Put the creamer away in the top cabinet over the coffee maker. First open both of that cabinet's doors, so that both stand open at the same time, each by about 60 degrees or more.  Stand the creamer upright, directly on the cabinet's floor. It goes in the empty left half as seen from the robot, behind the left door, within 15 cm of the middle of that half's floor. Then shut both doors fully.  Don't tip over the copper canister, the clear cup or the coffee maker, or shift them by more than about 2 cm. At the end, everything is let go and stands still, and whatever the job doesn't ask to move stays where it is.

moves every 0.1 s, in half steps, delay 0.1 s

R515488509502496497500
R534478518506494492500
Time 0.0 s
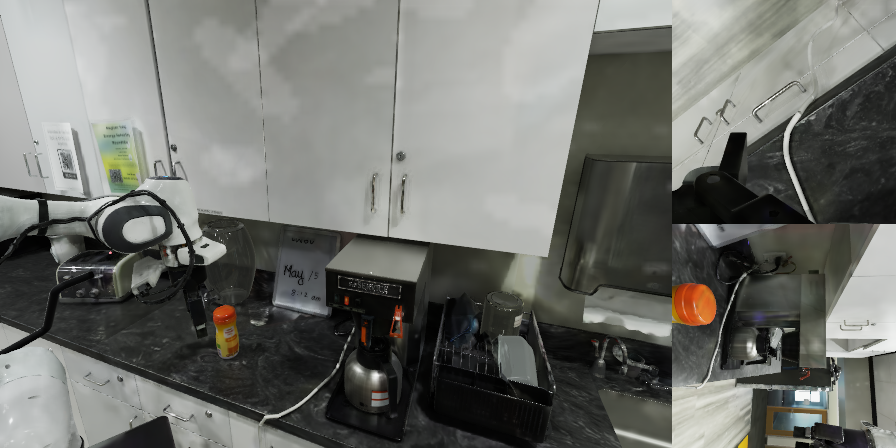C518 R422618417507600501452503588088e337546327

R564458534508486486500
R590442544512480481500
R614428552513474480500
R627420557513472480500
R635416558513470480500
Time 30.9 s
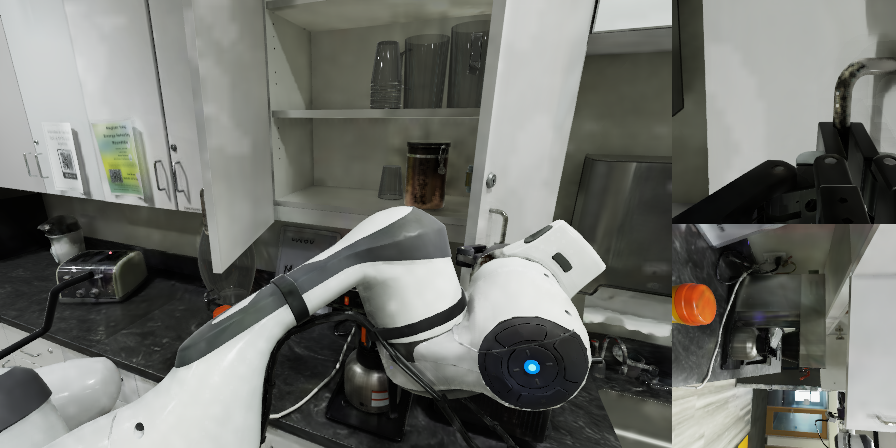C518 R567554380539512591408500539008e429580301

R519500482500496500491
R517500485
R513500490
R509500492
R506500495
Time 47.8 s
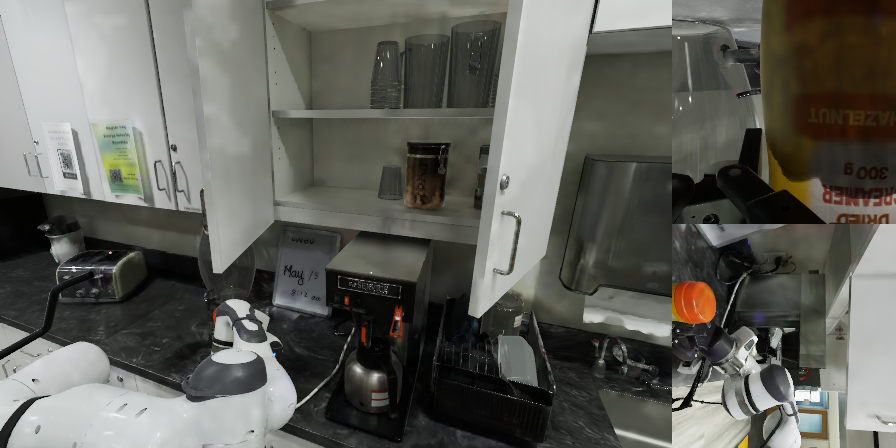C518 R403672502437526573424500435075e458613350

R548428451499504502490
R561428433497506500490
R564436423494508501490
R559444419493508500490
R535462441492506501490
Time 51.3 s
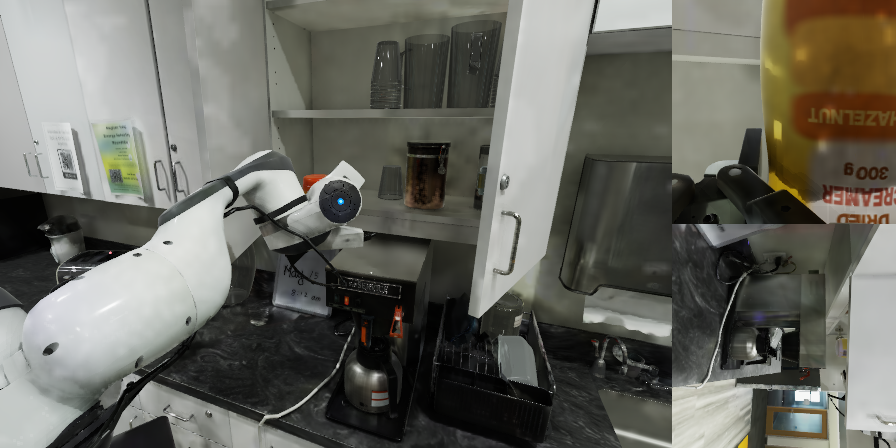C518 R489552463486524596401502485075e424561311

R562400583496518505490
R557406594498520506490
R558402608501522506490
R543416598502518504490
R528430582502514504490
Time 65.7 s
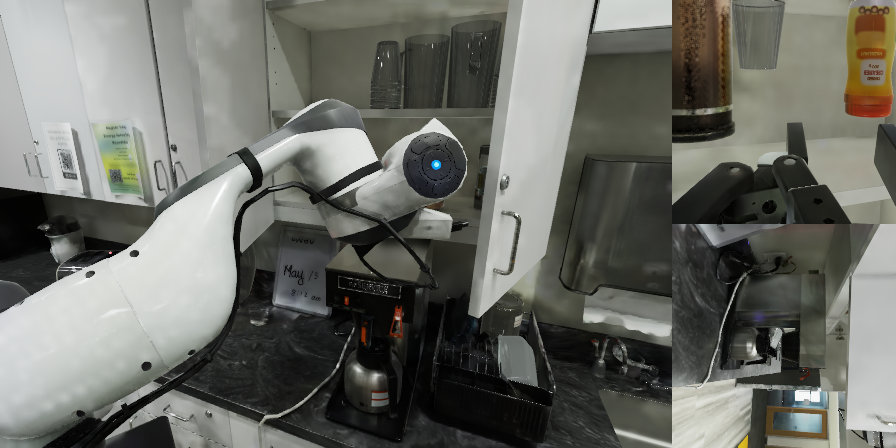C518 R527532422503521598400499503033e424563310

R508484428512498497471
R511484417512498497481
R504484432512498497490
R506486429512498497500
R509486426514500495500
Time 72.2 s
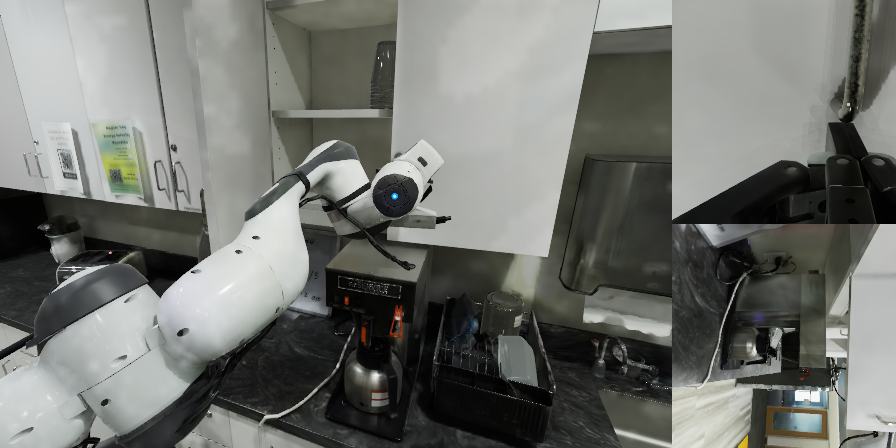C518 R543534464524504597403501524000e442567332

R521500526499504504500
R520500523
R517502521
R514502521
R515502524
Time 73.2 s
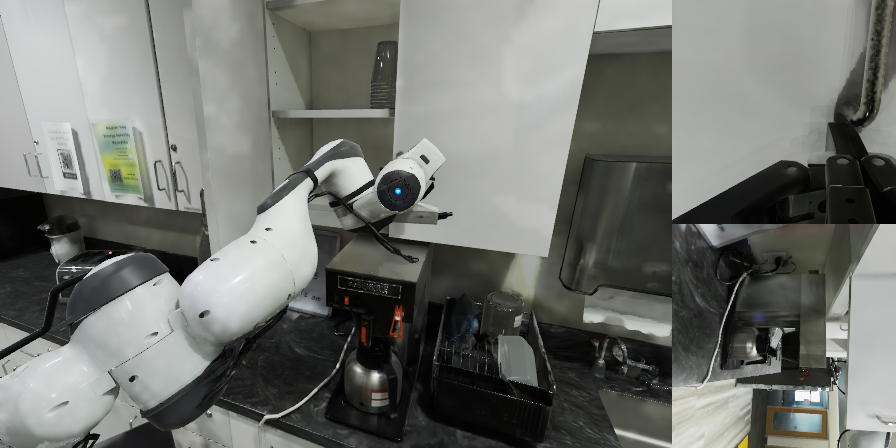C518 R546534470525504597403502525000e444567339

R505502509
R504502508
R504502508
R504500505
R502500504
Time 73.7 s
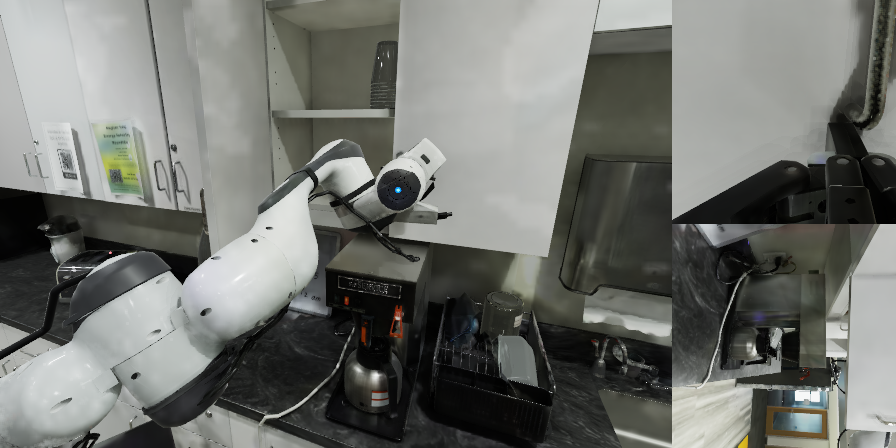C518 R547534471525505597403500525000e444567340

R502500504
R502500504
R502500504
R502500504
R502500504
R502500504
R502502504
R502500504
R486500479
R470498454497498500500
R455496430
R435494417494496501500
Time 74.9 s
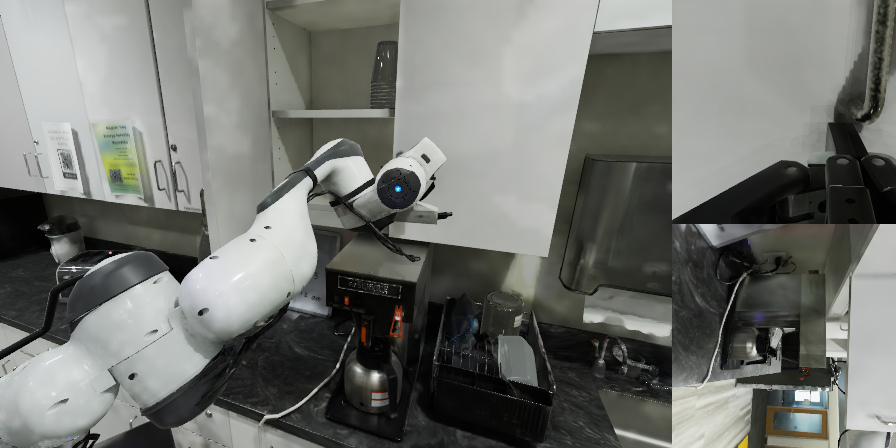C518 R547533469526505597403500526000e443566338

R416498415492494501500
R405500420490492503500
R415506440492494504500
R411506445492494504500
R406504448493494502500
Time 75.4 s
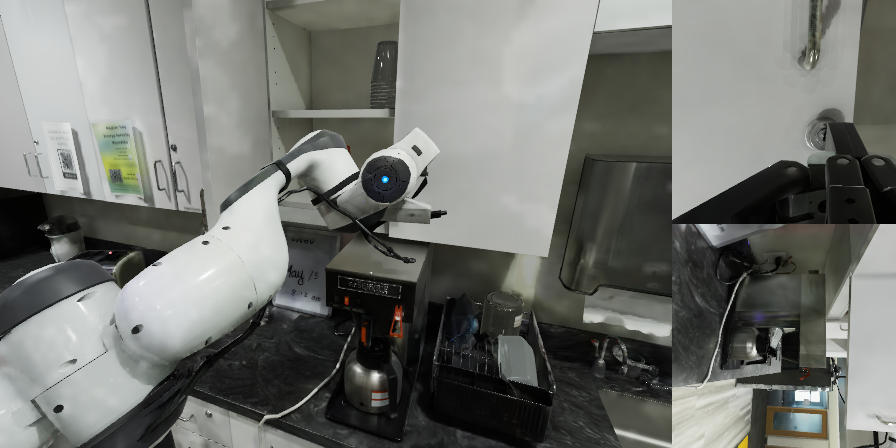C518 R538530456524509597403500524000e436563325

R397500444493492502500
R409500451494494501500
R408500449493494502500
R402498450493494502500
R395496447493494502500
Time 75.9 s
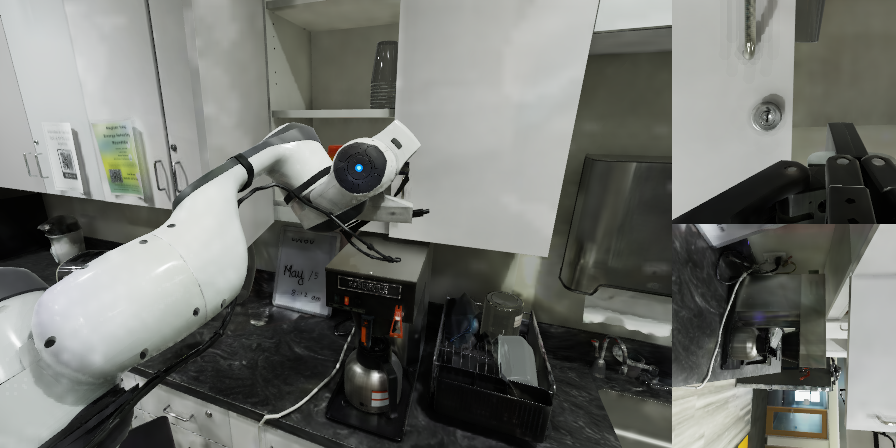C518 R525529446522514597402500522000e426560314

R407496454494494501500
R404498454494496501500
R398498455494496501500
R391496452494496501500
R402496457
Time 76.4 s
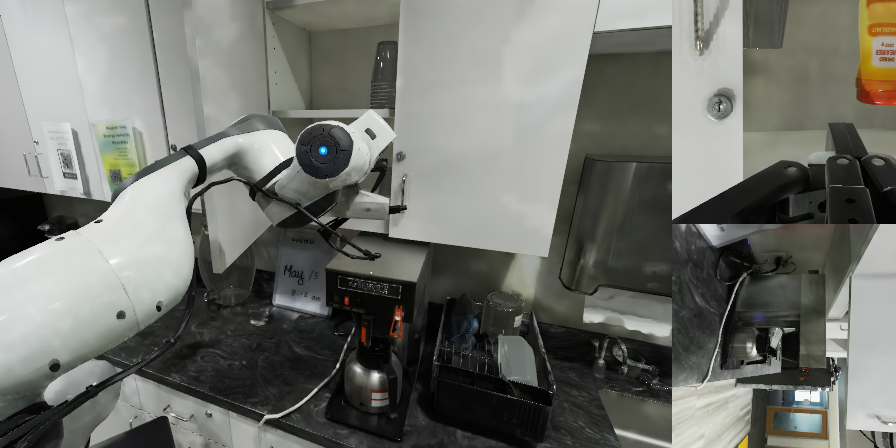C518 R512527438520519596402499521000e415558306

R400496456497498500500
R394496454497498500500
R385494450497498500500
R396494455
R392496450498498499500
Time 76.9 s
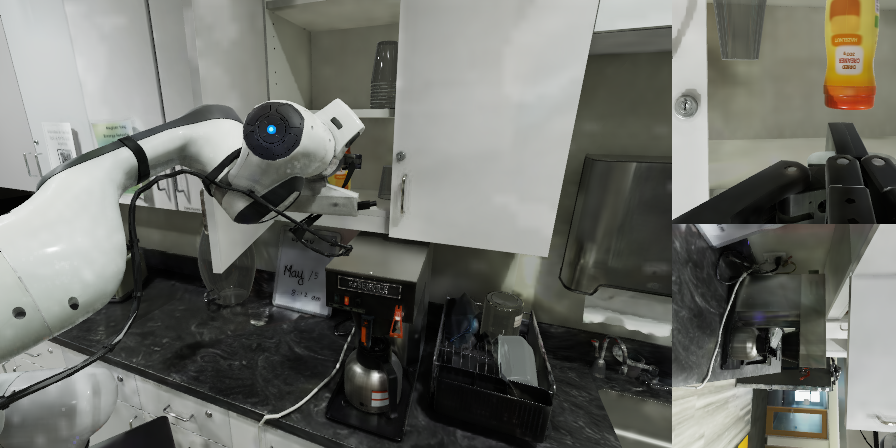C518 R499526431522524594403499523000e402557300

R388498449498498499500
R380498446496500499500
R393498453
R391502452497502498500
R389504450497504498500
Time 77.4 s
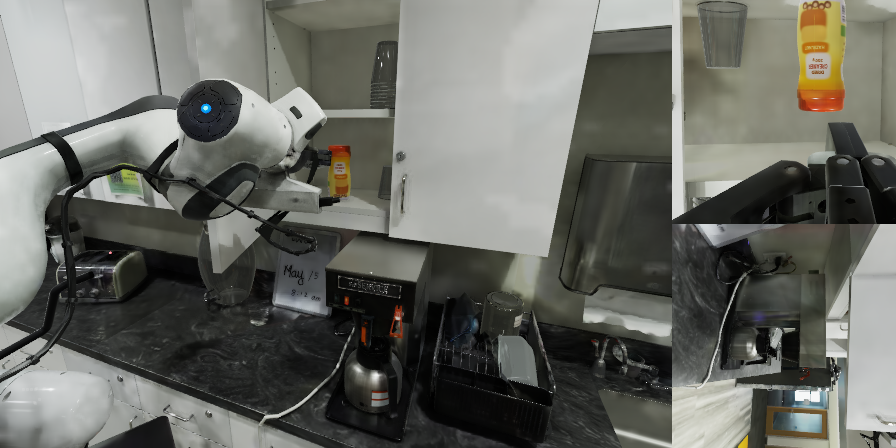C518 R486525424524528593403498526000e388558295

R381506449494506498500
R394508454495504496500
R393510453495506496500e404550464
R390514453495508496500
R381514451492510497500
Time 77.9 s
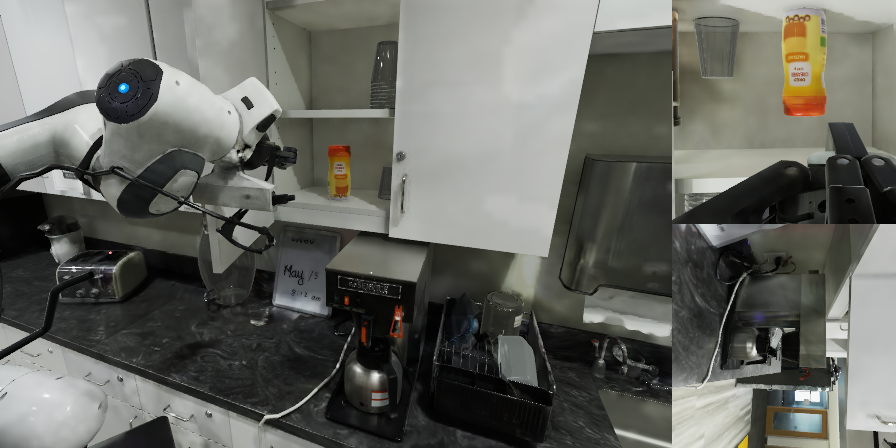C518 R473524416529532590405497531000e374561291

R393516458494508495500
R392518460492512497500
R390522463492514497500
R381524464491516498500
R398524469492514497500
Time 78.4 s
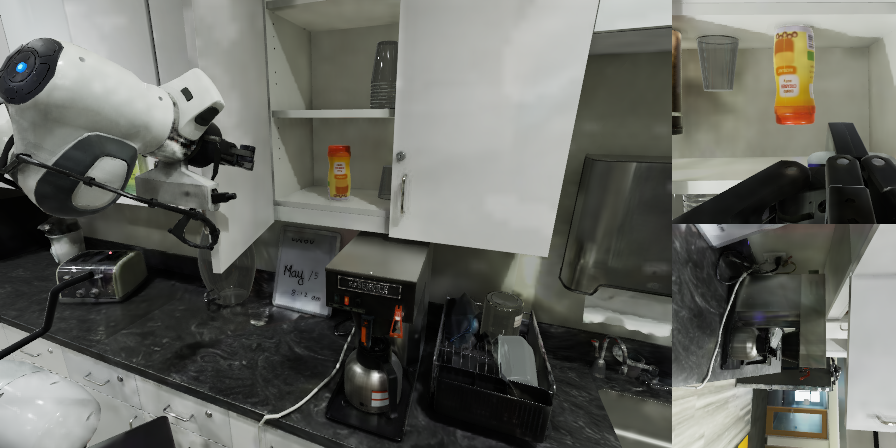C518 R458523410535536587408497538000e359566290

R397528476491518495500
R394532484491520495500
R385536490490524497500
R403536491490522497500
R411540507491524498500
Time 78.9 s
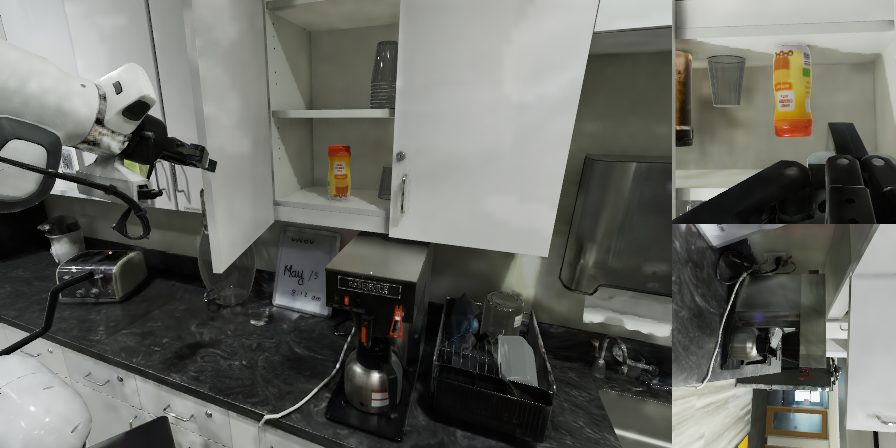C518 R441524407543540581413497549000e344573292

R415542525491528498500
R410544542491530498500
R426542537491526498500
R448544548492524497500
R464542560494524498500
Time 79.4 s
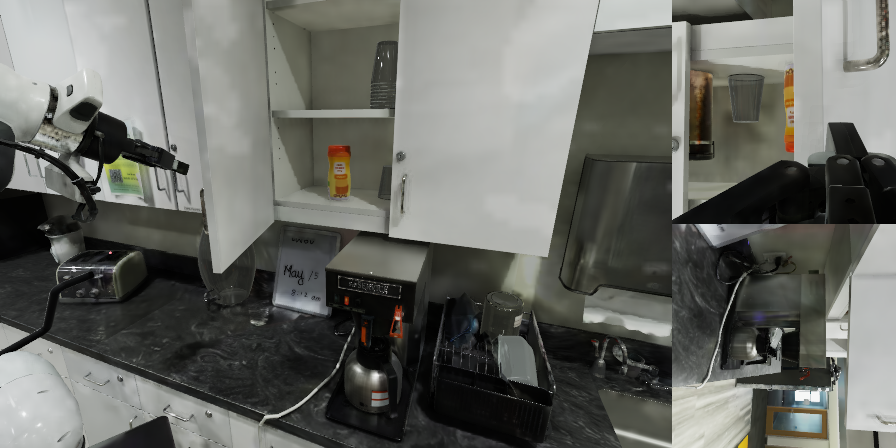C518 R427526412555544571421498562000e332576298

R469542580496524499500
R480536573496518499500
R514530574497516498500
R544526574498512496500
R547520564500508497500
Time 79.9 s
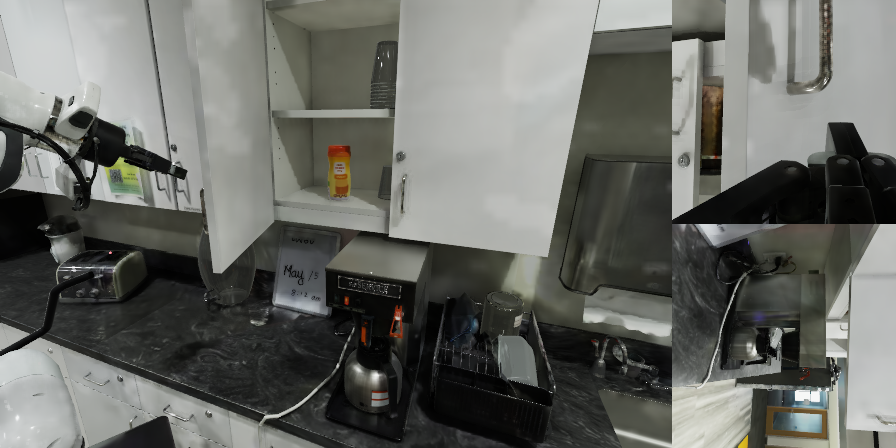C518 R423530423563546563430499571000e325572306

R562520547
R574516529
R587510519500498497500
R595508515498494496500
R599506516495492494500
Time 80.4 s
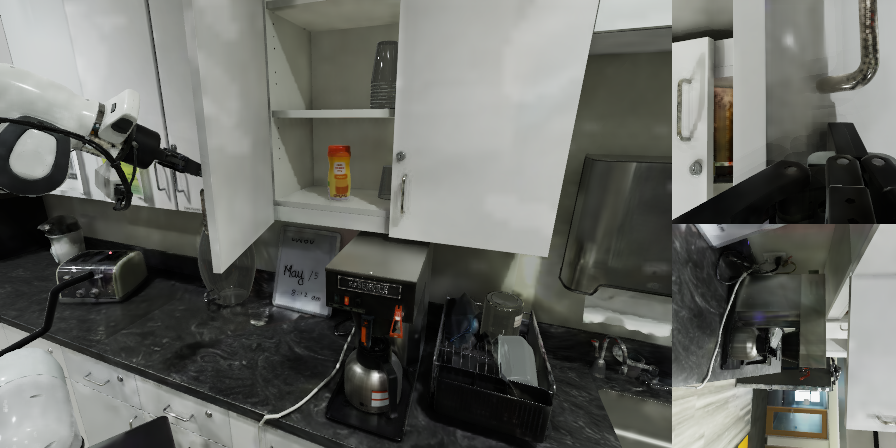C518 R435532429564547561432496573000e328563312

R579506515495492494500
R576506526493490492500
R576506536493488492500
R582504541493488492500
R569504538495488494500
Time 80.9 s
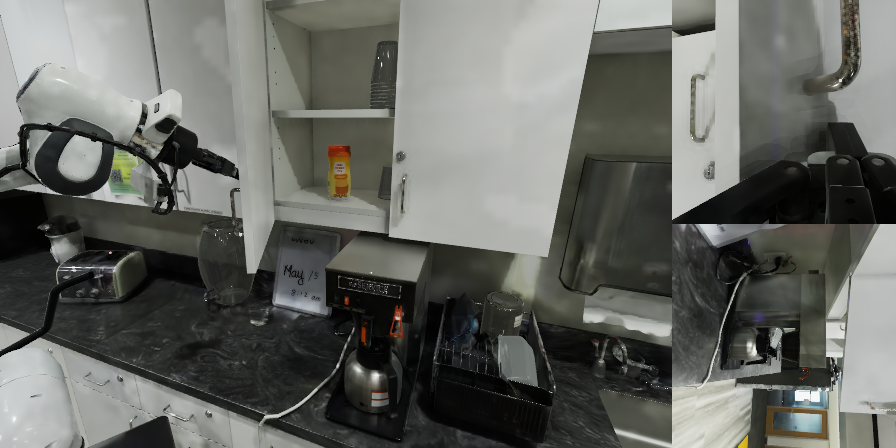C518 R450532430562547562431496572000e334555315

R572504545495488494500
R574502552496488492500
R577500557496486492500
R564500552496488492500
R563500559498488493500
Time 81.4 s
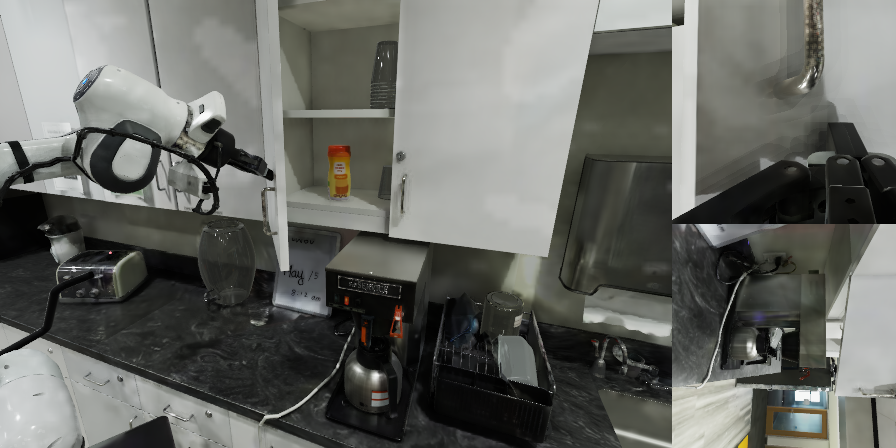C518 R466533437560548564428497570000e346544321

R563498566498486493500
R566496571498486493500
R554496564498486493500
R552494570499486494500
R552494577499486494500
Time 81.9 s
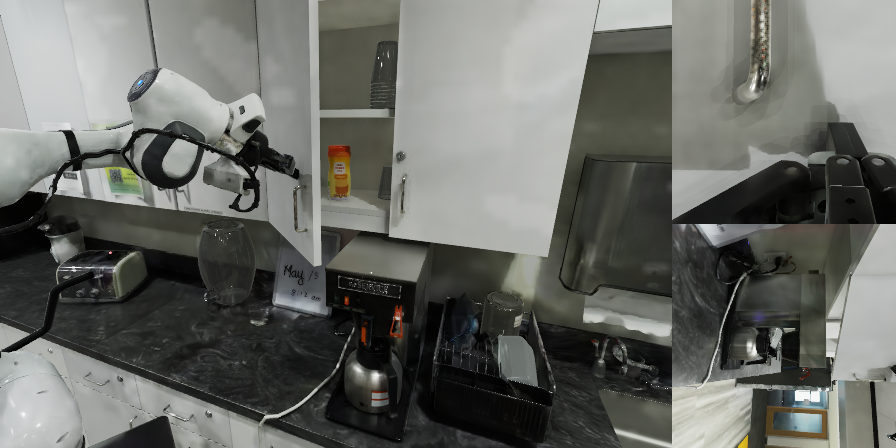C518 R478533446557550565426498567000e359536328

R554492584500486493500
R544492574500488493500
R550492573500488493500
R554492574500486493500
R562490577500486493500
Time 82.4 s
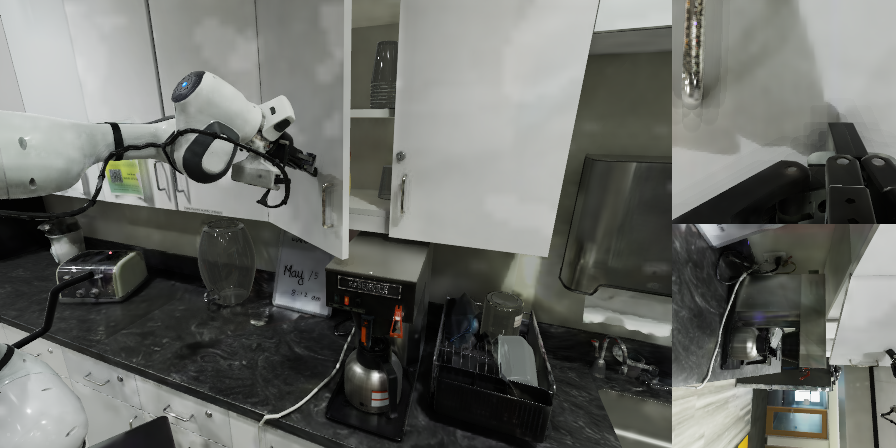C518 R488534457554550567423498564000e370532337

R552490567500488493500
R551490575500488493500
R550490579502486494500
R553490581501486496500
R545490573501486496500
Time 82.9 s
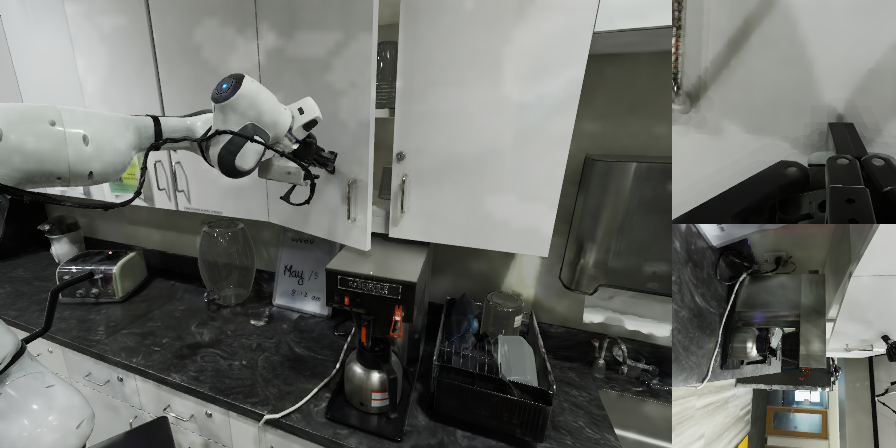C518 R499534468551550569420498560000e381530349

R537490566499488494500
R529492560498488496500
R521492551498488496500
R517492543500488497500
R512492537500490497500
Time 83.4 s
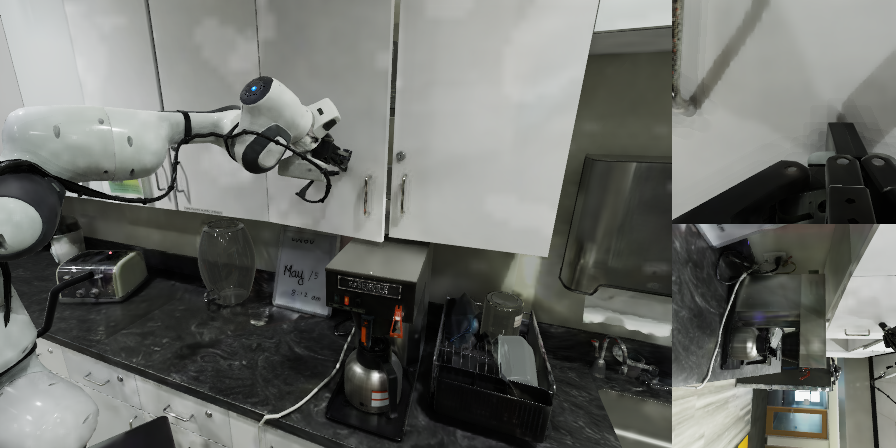C518 R506534479549551571418499558000e388530360

R508492529500490497500
R506492525500490497500
R504492521501490498500
R503492520502492497500
R503492520502492497500
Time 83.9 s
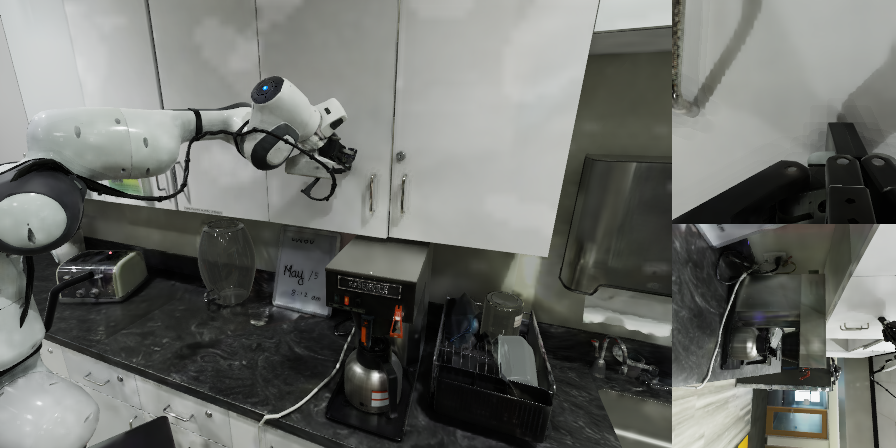C518 R509533484548551571417499556000e391531366

R501494516502492497500
R497494510501492498500
R496494505501492498500
R494494501501492498500
R493496502501494498500
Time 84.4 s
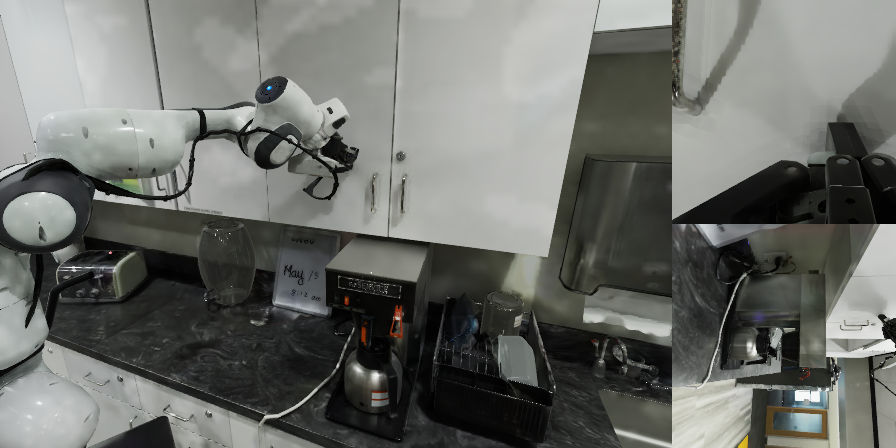C518 R510533486548551572417499556000e392532368

R493496502502494497500
R493496502501494498500
R493496502
R494498501
R494498501
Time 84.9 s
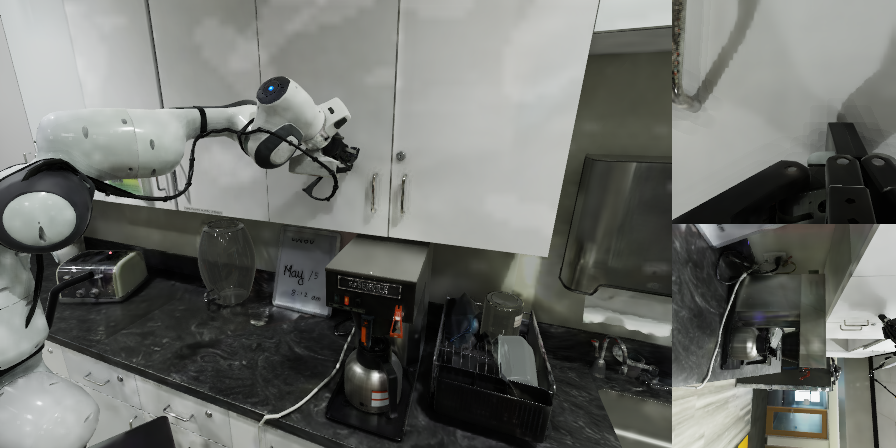C518 R510533486546550573416499554000e392532368

R494498501
R494498501
R494498501
R494498501
R494500501
R494500501
R496500499
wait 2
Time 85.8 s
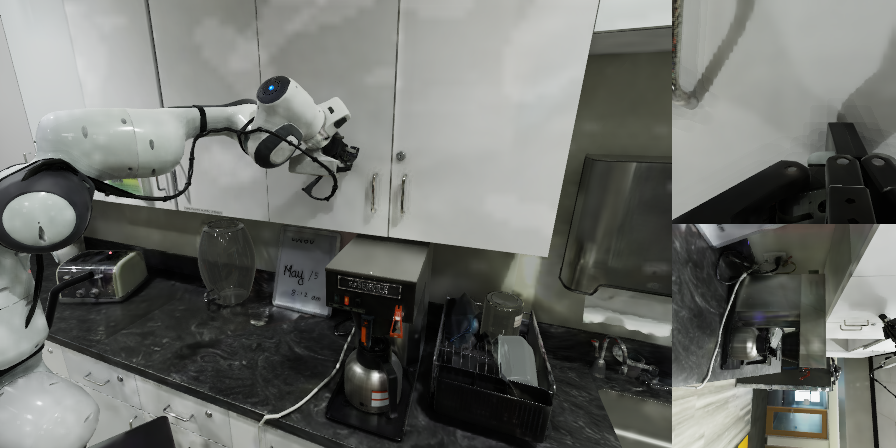C518 R509532487546550573415500553000e392532368

hold
hold
hold
hold
R491494473500500500540
R480484447500500500540
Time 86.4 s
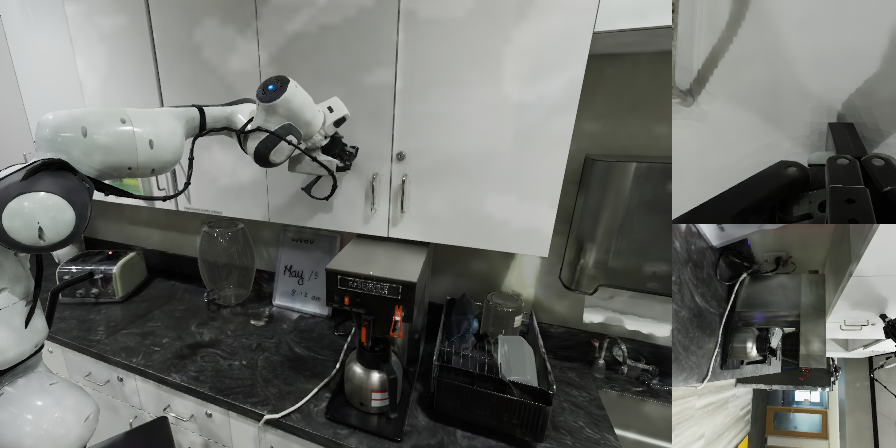C518 R509532487546550574415499553001e391531367

R470476421498500499540
R466478403498500499540
R466484400497502500540
R473498416496502502540
R478506430494502501540
